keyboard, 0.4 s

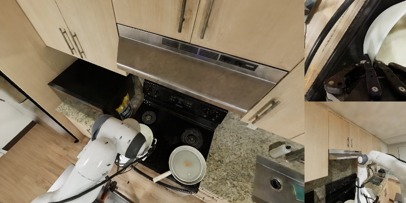R -97 1193 338, 5 99 15, -14 -15 98, 6. Camera 1279, 0 82 57, 100 0 0

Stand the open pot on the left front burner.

> x2
